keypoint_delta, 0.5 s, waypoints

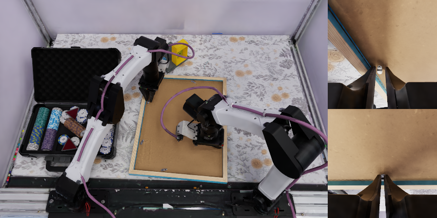R 170 891 377, 6 100 -1, 13 0 99, 7. L -76 903 592, 2 100 -3, 93 -3 -38, 15. Camera 929, -2 86 51, 100 2 0

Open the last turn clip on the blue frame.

R499495500505500505504500491 L500469495508500508500500512
